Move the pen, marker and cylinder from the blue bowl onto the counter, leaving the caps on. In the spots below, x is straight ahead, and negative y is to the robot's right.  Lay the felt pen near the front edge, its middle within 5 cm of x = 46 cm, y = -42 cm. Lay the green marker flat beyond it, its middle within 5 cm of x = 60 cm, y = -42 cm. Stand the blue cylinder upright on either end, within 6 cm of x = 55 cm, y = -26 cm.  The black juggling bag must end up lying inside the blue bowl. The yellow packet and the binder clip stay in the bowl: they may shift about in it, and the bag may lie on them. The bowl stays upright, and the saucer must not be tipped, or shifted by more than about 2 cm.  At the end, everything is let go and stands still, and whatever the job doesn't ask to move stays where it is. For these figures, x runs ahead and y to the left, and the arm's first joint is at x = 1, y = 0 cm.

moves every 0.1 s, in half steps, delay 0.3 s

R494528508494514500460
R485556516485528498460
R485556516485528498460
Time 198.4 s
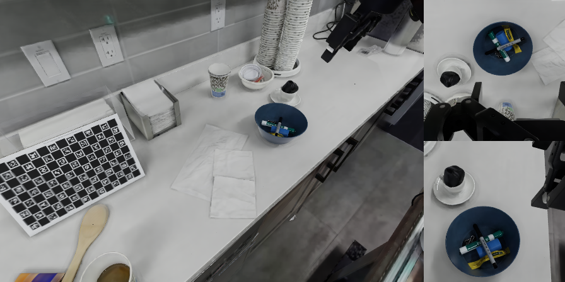C548 R573568374484597519422500438087e669497279

R479566522483534498460
R471568526482540500468
R466572529480544501479
R463576532477548500489
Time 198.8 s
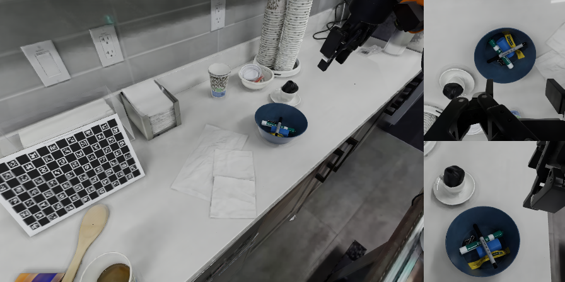C548 R573573375487598516417498445063e667496281

R459580535477548500500
R458580537475550500500
R458580537475550500500
R458580537475550500500
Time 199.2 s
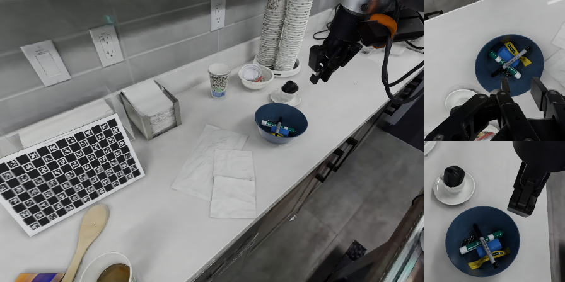C548 R571586377492599508406495465031e659495290

R457580535477550500500
R457582535477550500500
R458582531477550500500
R460578529477546500500
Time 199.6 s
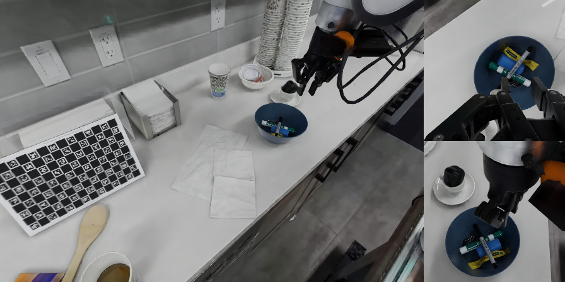C548 R567599381494600497401494489031e650496302

R467556525484536500500
R470548520486532501500
R475538515488530501500
R478534512488528501500
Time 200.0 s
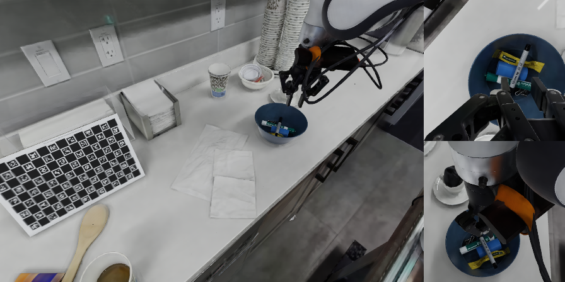C548 R564611384495599488401496509031e644498312

R480530511490524500500
R483522513492520502500
R484518512494518501500
R486516510494516501500
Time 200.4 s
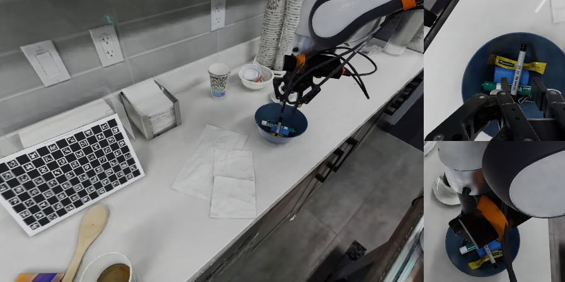C548 R562618384494598482403498523031e639501318

R487514507494516501500
R487516507495516503500
R487516507495516503500
R489512507497514503500
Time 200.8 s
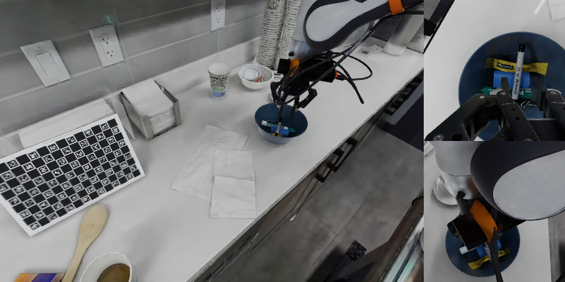C548 R561623385493597479405500530031e637503321

R490506509498510500500
R492500508499508502500
R492498508500508502500
R492496508500506502500
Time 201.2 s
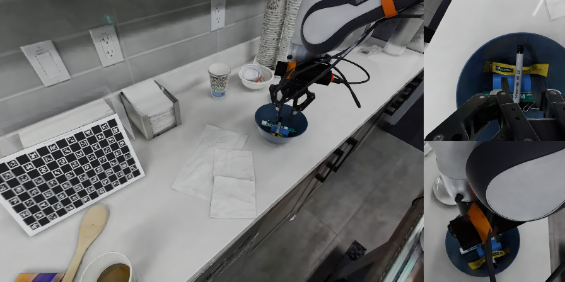C548 R560625384492597477406500534031e637503323

R492496508500506502500
R493496506
R495498505
R497500503
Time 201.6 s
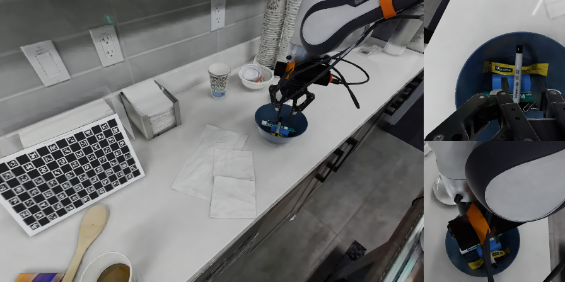C548 R560625384491597477406500535031e636504323

hold
hold
hold
hold
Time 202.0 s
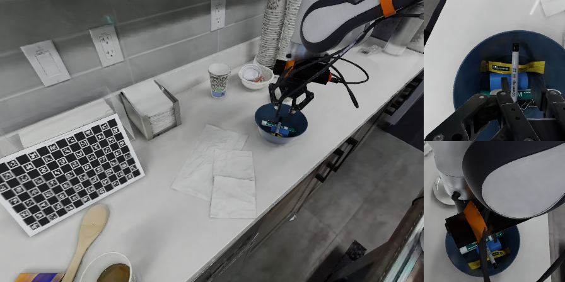C548 R559625385490597477407500537031e636504323

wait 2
R496520493
R494536491500498500500
R495538489
R499542488
R501538487
R503532487
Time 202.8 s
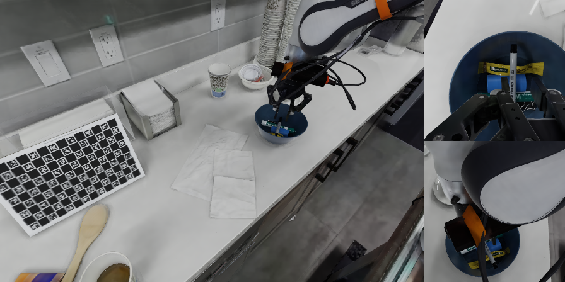C548 R558627385490597477407499537031e635504324

R503526487
R503522489
R503520489
R503520489
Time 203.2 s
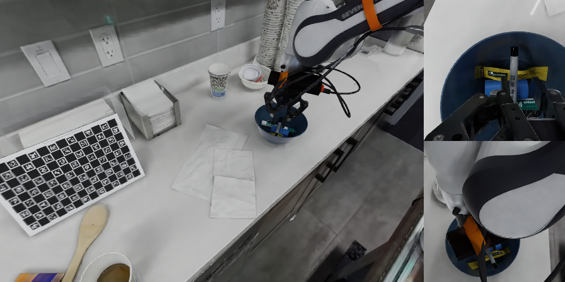C548 R557632384490597477407500537031e633506326

R505518488
R505514488
R505512488
R506508490
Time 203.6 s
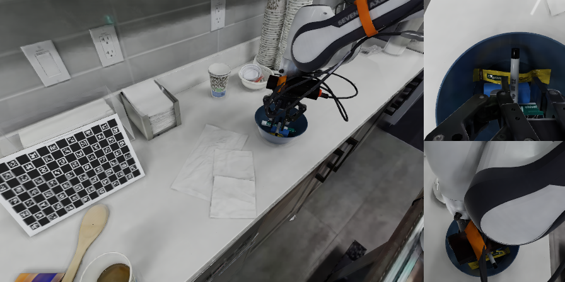C548 R557636384491597477407500537031e632507327

R506504490
R506502490
R506502490
R504500493
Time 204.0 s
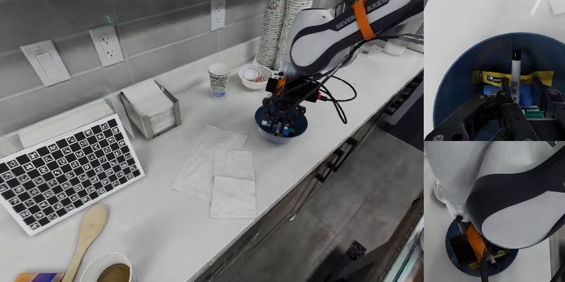C548 R557637383491597477407500537031e632507328

R504498493
R503496495
R503494497
R501494498
